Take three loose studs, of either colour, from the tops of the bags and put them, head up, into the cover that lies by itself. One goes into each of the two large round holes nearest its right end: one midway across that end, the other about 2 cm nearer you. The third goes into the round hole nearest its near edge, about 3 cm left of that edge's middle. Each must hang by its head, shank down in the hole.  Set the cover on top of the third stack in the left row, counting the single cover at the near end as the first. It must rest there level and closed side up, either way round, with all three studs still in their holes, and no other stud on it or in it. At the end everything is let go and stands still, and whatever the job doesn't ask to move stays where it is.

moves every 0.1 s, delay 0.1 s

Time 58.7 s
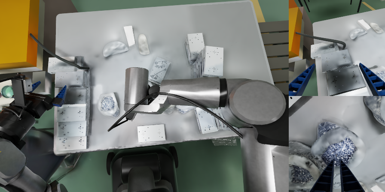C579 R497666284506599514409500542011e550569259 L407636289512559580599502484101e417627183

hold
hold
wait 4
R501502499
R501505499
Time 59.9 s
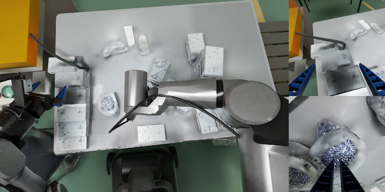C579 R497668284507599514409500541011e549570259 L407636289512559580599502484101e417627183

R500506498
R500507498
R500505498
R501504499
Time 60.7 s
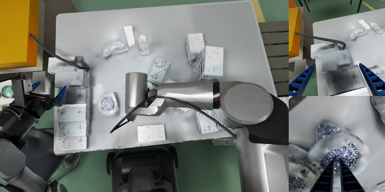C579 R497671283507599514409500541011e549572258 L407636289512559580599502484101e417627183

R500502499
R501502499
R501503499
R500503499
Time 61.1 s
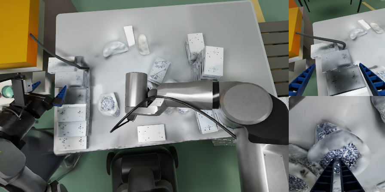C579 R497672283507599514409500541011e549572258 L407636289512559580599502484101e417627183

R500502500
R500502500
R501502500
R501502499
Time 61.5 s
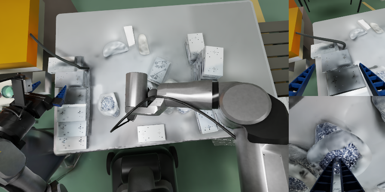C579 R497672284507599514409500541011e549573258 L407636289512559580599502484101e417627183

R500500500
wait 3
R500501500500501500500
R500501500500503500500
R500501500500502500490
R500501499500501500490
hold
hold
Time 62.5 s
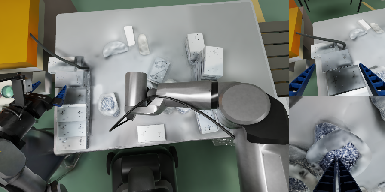C579 R497672284507599514410500543004e549573258 L407636289512559580599502484101e417627183

hold
R500495498497503502497
R500490498495506503497
R500487501493509504497
R500486502492511505497
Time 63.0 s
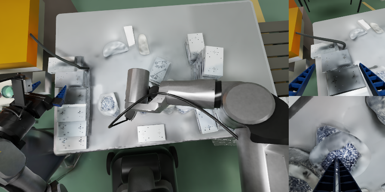C579 R497670282504600506413500549004e551572258 L407636289512559580599502484101e417627183

R501488503491511506497
R501490502491510507497
R501492502492510507497
R501494501492510507497
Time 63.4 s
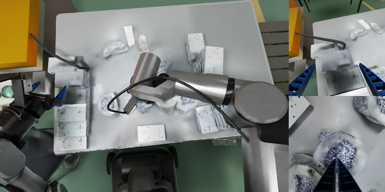C579 R497666282495600493421500561004e555573258 L407636289512559580599502484101e417627183

R501495501492510507497
R501495501492509508497
R500496501492509508497
R501497501492509508497
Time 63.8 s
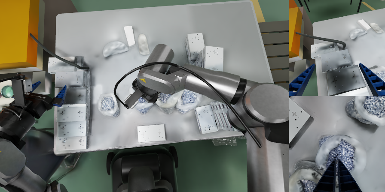C579 R496664281483597482429500571004e560575257 L407636289512559580599502484101e417627183

R501497501493509508497
R501498501493509508497
R501498501493508509497
R501498501494508509497
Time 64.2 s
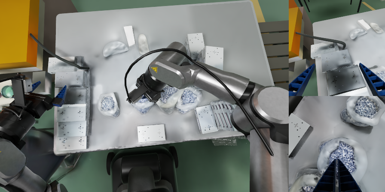C579 R496664280468591475437500578004e565578256 L407636289512559580599502484101e417627183

R501498501494508508497
R501498501494508508497
R502499501495508508497
R502499500495508508497
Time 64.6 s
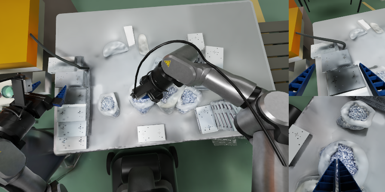C579 R496663280455585472446500584004e570582254 L407636289512559580599502484101e417627183

R502498499495507508497
R502498499496507508497
R503498499496507508497
R503498496496506508497
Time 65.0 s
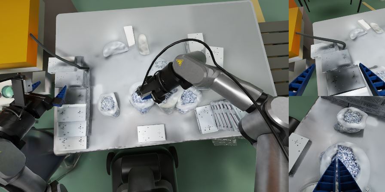C579 R496663278443577471455500589004e575585250 L407636289512559580599502484101e417627183

R503498496496507507497
R504497496497507507497
R504496495497506508497
R505496493497506508497
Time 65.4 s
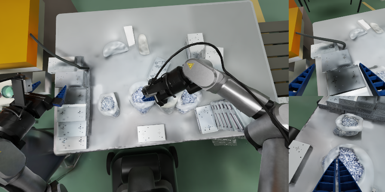C579 R497662276432568473463500593004e582589246 L407636289512559580599502484101e417627183

R506496491497507508497
R507496490497507508497
R510495486497508508497
R511494484498509508497
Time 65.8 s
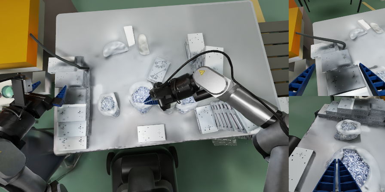C579 R499660272422558478473500596004e591591238 L407636289512559580599502484101e417627183

R515492477498508507497
R517490471498508507497
R517491472499507506497
R518492472499506503497
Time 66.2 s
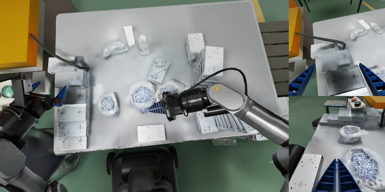C579 R505656261414550486484500599004e603590227 L407636289512559580599502484101e417627183

R518491471499505501497
R518491469500504501497e523486468
R512494480e514492478
R513499480500504500497
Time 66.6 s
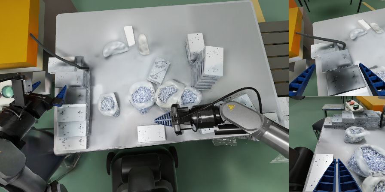C579 R511653250413548490489500599004e612585215 L407636289512559580599502484101e417627183

R516501476500506500497
R519503467499506500497
R512502480499503500497
R510512483499504499497
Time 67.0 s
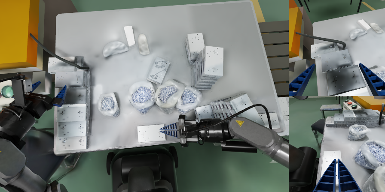C579 R517654240412548496496500600004e616581205 L407636289512559580599502484101e417627183

R511520483500507500497
R513525477499508500497
R508515487499505500497
R504515494499504500497e498513484
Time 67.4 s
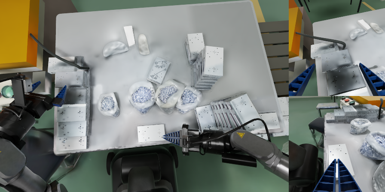C579 R520662233412548504505500600004e617583197 L407636289512559580599502484101e417627183

R503518499500504501497e495518484
R503519497499504501497
R503515499500504500497
R501510500
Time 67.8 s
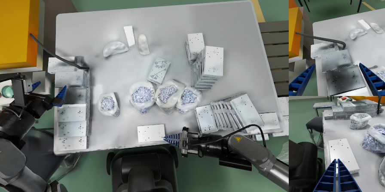C579 R521668232412547508509500600004e616588193 L407636289512559580599502484101e417627183

R501509501
R501508501500501500497
R501507501
R501506501500501500497
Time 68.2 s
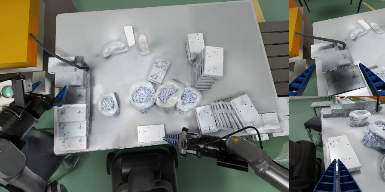C579 R521672232412547510511500599004e615591191 L407636289512559580599502484101e417627183

R501507501
R500507501501501500497
R500505501
R501502501
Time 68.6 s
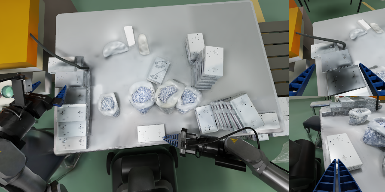C579 R521674232412547511512500599004e614593190 L407636289512559580599502484101e417627183

R501501502
R501500502
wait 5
R500502501
R499504500
R498505500
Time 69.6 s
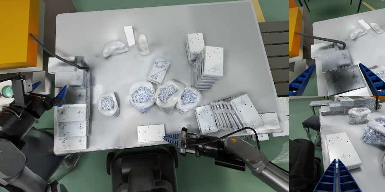C579 R522675233413547511513499599004e613594190 L407636289512559580599502484101e417627183

R497505499
R498504500
R498502499
R498502499
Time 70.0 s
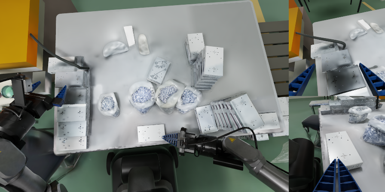C579 R521677233413547511513499599004e613595190 L407636289512559580599502484101e417627183

R498502499
R498502500
R498501500
R498501500
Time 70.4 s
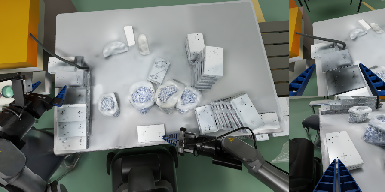C579 R520677233412547511512499599004e612596190 L407636289512559580599502484101e417627183

R499502500
R499502500499501502497
R499502499500501504497
R499501499500501507497
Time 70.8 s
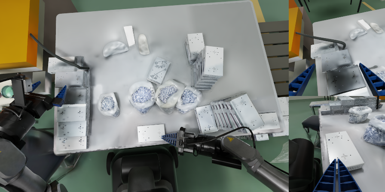C579 R520678233411544512512499599004e611598189 L407636289512559580599502484101e417627183

R500502499500501509497
R501503500501501508497
R501503500500501507497
R501502500500501505497
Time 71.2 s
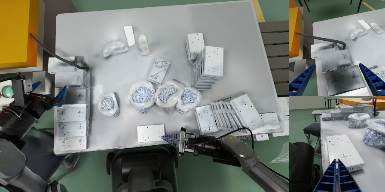C579 R520678232406533512513500599004e607603186 L407636289512559580599502484101e417627183

R501502501500501504497
R501502501
R501502501
R501502501
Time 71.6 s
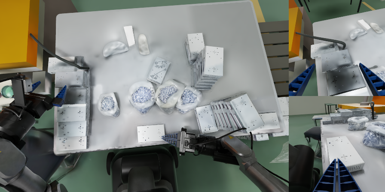C579 R520678233405529512513500599004e606605186 L407636289512559580599502484101e416627183

R501502501
R501502500
R501502500
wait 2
R500501500
R500500500
R500500500500500499514 Le490496493
R501500499500500500507 Le490496493
L500502499
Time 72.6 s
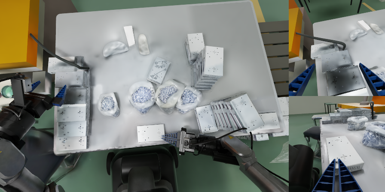C579 R520678233406530513513499599012e606605186 L407636289512559580599502484101e415627182

hold
hold
hold
hold
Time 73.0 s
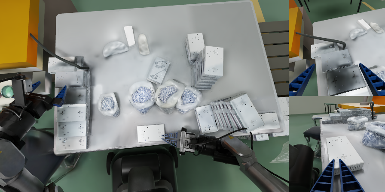C579 R520678233405530513513500599010e606604186 L407636290512559580599502484101e415627182

R502491499499499498500 L511503494498504500493
R504482500499499497500 L522506489497507500493
R511476500500498497500 L529507485497510501495e485492484
R517476500500498497500 L532507484496511501500e480489481
